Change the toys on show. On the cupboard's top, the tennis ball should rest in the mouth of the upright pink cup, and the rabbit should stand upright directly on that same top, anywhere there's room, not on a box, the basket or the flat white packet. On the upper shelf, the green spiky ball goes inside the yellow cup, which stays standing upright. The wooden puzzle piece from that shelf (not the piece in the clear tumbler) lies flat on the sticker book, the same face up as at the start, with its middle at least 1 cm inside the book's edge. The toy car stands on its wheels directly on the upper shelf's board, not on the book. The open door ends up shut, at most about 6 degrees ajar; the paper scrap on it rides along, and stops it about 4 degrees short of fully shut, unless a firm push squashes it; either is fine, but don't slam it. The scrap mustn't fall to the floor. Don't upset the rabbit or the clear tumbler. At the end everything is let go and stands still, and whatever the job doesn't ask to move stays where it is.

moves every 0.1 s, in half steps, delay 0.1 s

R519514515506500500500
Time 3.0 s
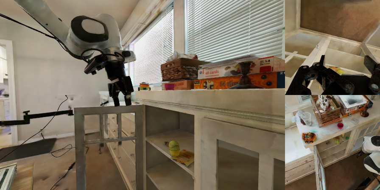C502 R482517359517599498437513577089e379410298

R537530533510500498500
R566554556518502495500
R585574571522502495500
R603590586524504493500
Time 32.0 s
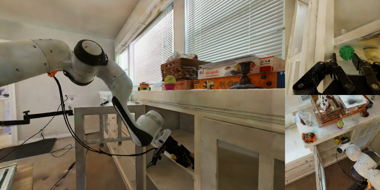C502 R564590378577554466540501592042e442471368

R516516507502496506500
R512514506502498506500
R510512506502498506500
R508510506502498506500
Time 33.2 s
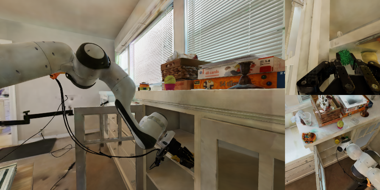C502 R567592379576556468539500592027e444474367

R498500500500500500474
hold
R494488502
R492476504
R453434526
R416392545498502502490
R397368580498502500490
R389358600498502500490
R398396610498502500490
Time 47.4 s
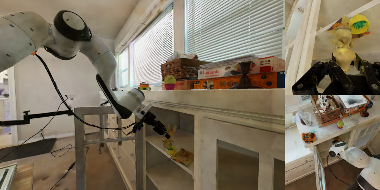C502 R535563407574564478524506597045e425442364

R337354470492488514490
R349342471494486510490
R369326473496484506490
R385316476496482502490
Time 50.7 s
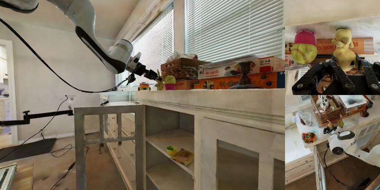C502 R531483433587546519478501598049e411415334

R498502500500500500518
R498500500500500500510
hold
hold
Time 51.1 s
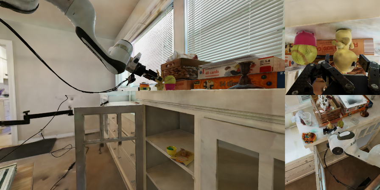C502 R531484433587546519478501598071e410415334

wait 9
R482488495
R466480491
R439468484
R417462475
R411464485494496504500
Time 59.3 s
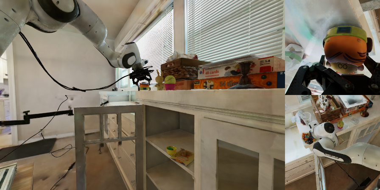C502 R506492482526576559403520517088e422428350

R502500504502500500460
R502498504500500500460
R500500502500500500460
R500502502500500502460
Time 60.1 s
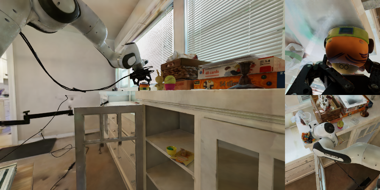C502 R506492483526576560404520517078e422428350

hold
hold
hold
R500502496
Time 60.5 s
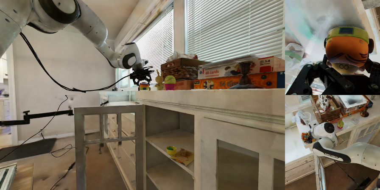C502 R506492483526575560403520517078e422428350

R500502496
R500492496
R500480496
R498462498
R498442500
R486430488
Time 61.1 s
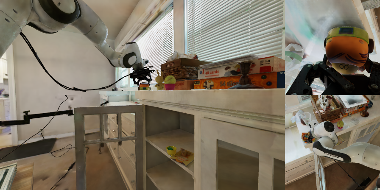C502 R506491483525576560403519517078e422428350

R471424475500502498490
R452432454500504500490
R436438436500506502490
R419456417500510504490
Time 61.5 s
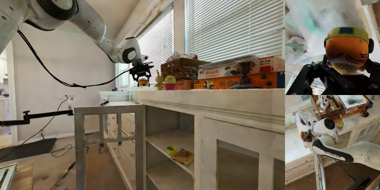C502 R505483482524576560403518516078e421426347

R410470401498510504490
R406488391498512504490
R408500387500512502490
R416520387502514500490
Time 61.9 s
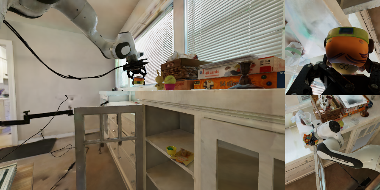C502 R495481472523578559403515518078e414418339

R422536387502516500490
R432560390502518500490
R442576394502518500490
R457598401502518498490
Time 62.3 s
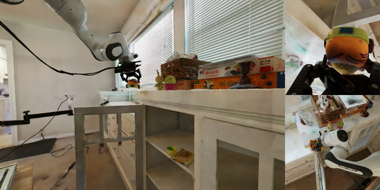C502 R486489459524579556404513523078e407413330

R469614407500518498490
R481634417500518498490
R491646422500520498490
R504660434500520498490
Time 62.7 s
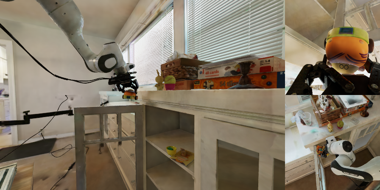C502 R482510448526581552405512530078e407413329

R510672444500520498490
R512678454500520498490
R515682461500520496490
R517678467502518496490
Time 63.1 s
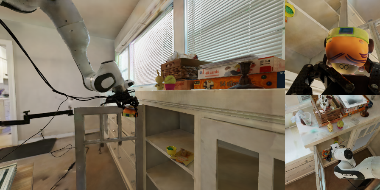C502 R483538438530583547408512538078e414418338

R517672475504518496490
R521658481506518494490
R532644487508518494490
R546618498508516492490
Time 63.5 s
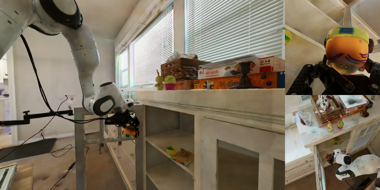C502 R484567431534584542412512546078e424431353

R556598508510516490490
R577564519512514488490
R589538525512514486490e533574535
R607500534513512482490
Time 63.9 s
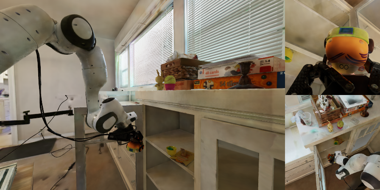C502 R492586429539584539416514553078e432446362

R623474540513510480490
R640448551511506480490
R652432557509504480490
R636454567506502486490
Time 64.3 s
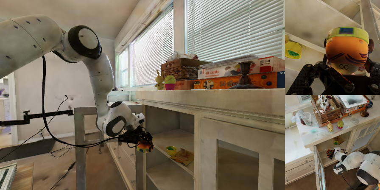C502 R509586433546579540420517558078e436454365

R617478576504500490490
R595498579504498492490
R585508577504498492490
R577510571504498492490
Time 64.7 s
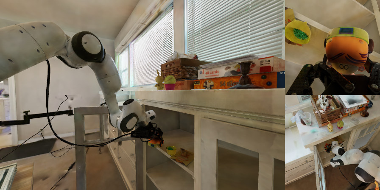C502 R525583441548578540422518559078e439460366

R574506567502498492490
R568500562502498492490
R564496558504498494490
R554494552504498494490
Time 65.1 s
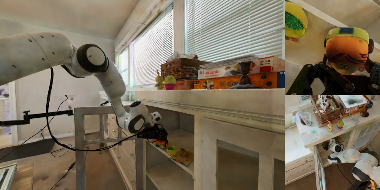C502 R534587448548578540421519559078e442470368

R548492546504500494490
R539494541504500494490
R531496533502500494490
R523500525502500494490
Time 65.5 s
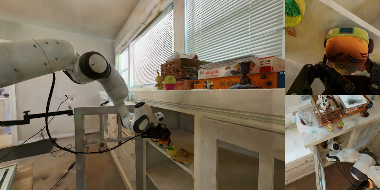C502 R540588453549577541421519559078e443476369

R517502517
R510502512
R506502508
R504502504
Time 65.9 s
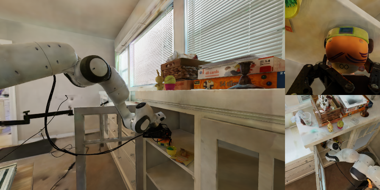C502 R542588456550576542421519559078e443479369

hold
hold
hold
R500502502500502498514
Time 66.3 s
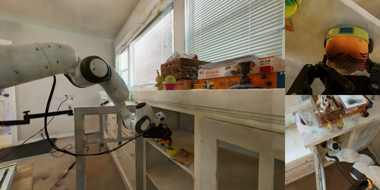C502 R542588456550576542421520559078e443480369

R500502502500502498511
R500502502500502500511
R500498504500502498505
R500490508
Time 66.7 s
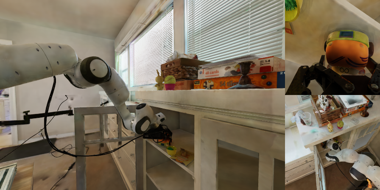C502 R542590455550576541422520559089e443480369

R500486510
R500488508
R500492502
R502496498
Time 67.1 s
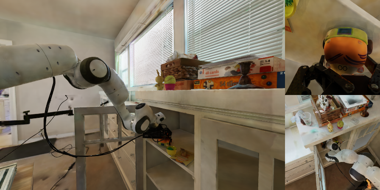C502 R542589456551576541422520559089e442481370

R502498496
hold
hold
hold
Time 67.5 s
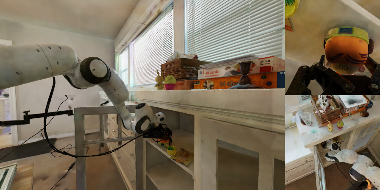C502 R542589456551576541422521559089e442480370

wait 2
R488486486
R475474475
R457456459512498490500
R440440446521498477500
R414460433516498485500
R393488424506498498500
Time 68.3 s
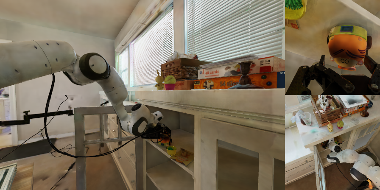C502 R540584452557568546425522562089e442476369

R382484434498496510500
R378466448495494516500
R383424466495492520460
R385392480493490522460
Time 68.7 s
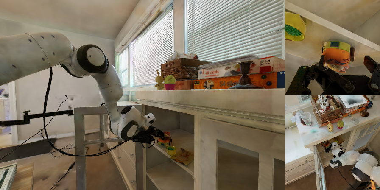C502 R527584445556568547424519563088e440466368

R388362492491488524460
R386344498489486526460
R384328504489484526460
R382322508489484524460
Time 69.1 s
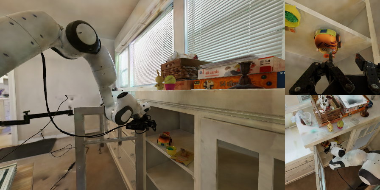C502 R515566448547574548421512560052e434447361

R380320510489482524460
R380322514491484524463
R383330518491484522472
R385338522491486522482
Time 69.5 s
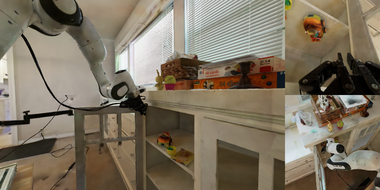C502 R501538454534580549415505552014e422428350

R385356530487488522491
R387370540487488520500
R392394552483490517500
R396416560481490515500
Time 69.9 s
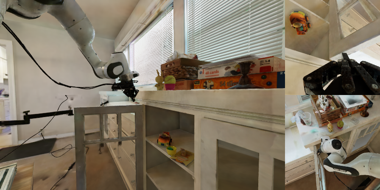C502 R483516461521586547412496546000e412419341

R398448564476494513500
R402472565472494511500
R408504559470496509500
R414528557468498507500
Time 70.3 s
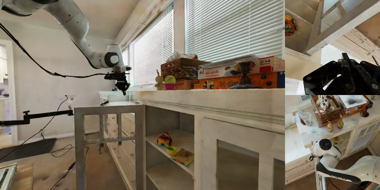C502 R465506469511592538410493543000e408418342

R425556543466500505500
R435572530466500505500
R454586510468502503500e516544563
R468594495470502501500
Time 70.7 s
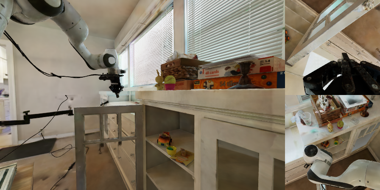C502 R451513474506597524410495543000e407422349

R488596494478502499500
R500592498486502498500
R508574502492500498500
R510558508
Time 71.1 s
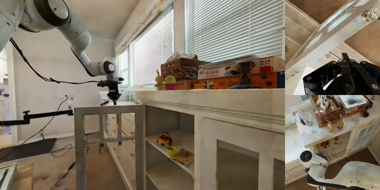C502 R447527472505599513410499544000e408426355

R510534510
R506516510
R506506510
R504500510
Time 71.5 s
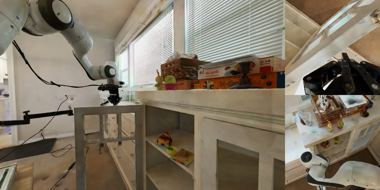C502 R447533472504599511410499544000e409428358

R504500510
R506500508
R504502508
R504504506
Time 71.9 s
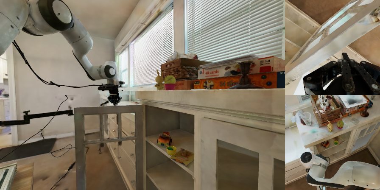C502 R448533472505599512410500544000e410428358

R502504504
R502504504
R500502502
hold
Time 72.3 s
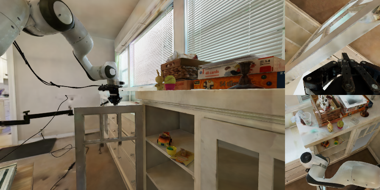C502 R448533473506599512410500544000e410429358

hold
hold
R500478498
R500458498
R500426496
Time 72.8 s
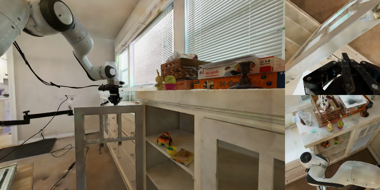C502 R448532474506599513410500544000e410429358

R496400490
R511394476500502500500
R527398463504506498500
R552428442508510496500
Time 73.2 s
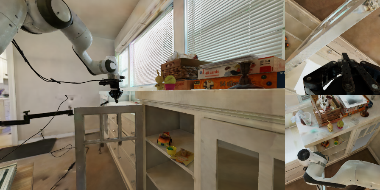C502 R450520476507599515410500544000e410427355

R571454425508512496500
R589488405510514494540
R600512394514516492540
R606536384516516489540
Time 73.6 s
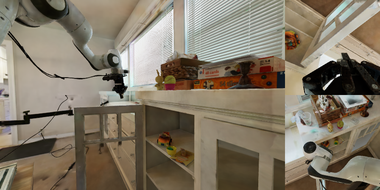C502 R463513469512597520414500551008e410423349

R608550378516514489540
R608568372516514487540
R606580372516514487540
R604594372516516485540
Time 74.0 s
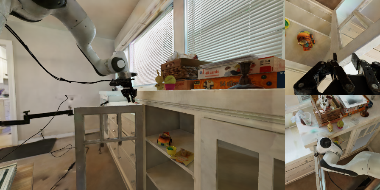C502 R483522455521594527420500560044e413420344

R602604376516516485532
R602614382516516485523
R604624388515516483514
R604628396513518484505
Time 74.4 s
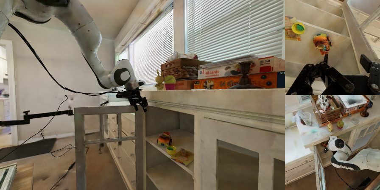C502 R501537439531589532427500568078e419422343

R605630400513518484500
R603626408513518484500
R603622412511516484500
R597612423512516486500
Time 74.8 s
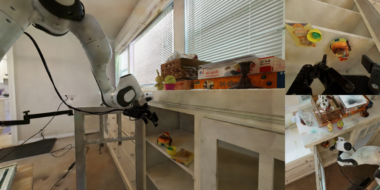C502 R517557424541584535434500576081e431431348

R598602435512514486500
R590584451510510486500
R583570461508508488500
R557542478504504490500
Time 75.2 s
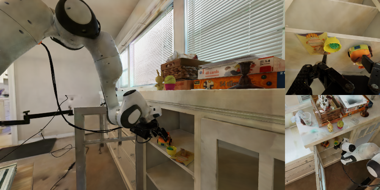C502 R530573414549579537441499581081e443444350

R536518491502500492500
R518500499500498494500
R510492502
R508490498
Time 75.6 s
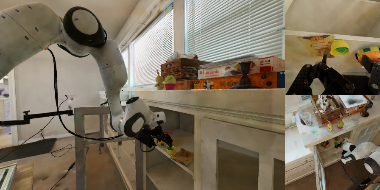C502 R535578412551577537443498582081e448450350

R508492492
R506494490
R504496490
R502496492
